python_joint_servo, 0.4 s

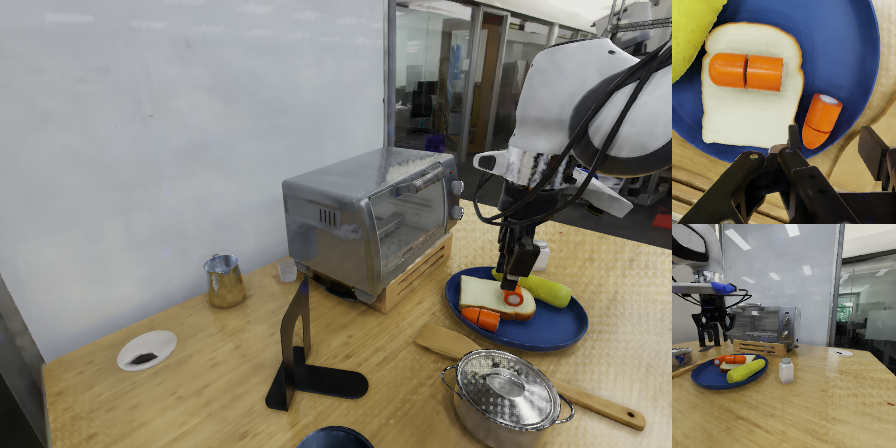R joints 16 -7 -16 -150 -1 147 -29, 444 6 110, 5 0 -100, -49 87 -2, 48. Camera 307 530 422, 66 -63 -41, -70 -71 -3
arm.servo_j([0.283, -0.124, -0.276, -2.610, -0.022, 2.560, -0.498])
arm.gripper.move(0.048)

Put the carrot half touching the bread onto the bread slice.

arm.servo_j([0.289, -0.036, -0.234, -2.543, 0.004, 2.535, -0.153])
